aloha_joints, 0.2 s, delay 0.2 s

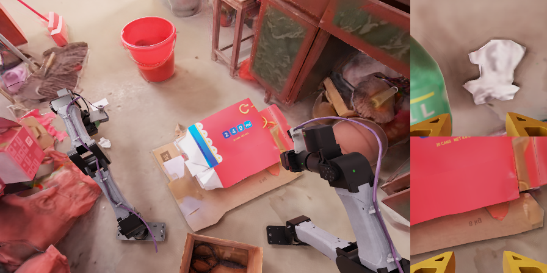R joints 21 62 88 -82 3 5, 208 -243 325, 54 14 -83, 25 -97 0, 30. L joints 34 144 151 -86 1 89, 428 598 145, 18 10 -98, -79 -57 -20, 34. Camera -115 21 966, 53 3 -85, 3 -100 -2
[0.596, 2.508, 2.644, -1.501, 0.026, 1.545, 0.37, 0.359, 1.075, 1.529, -1.439, 0.057, 0.084, 0.32]

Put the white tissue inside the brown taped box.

[0.608, 2.536, 2.672, -1.560, 0.002, 1.554, 0.37, 0.359, 1.075, 1.529, -1.439, 0.057, 0.084, 0.32]
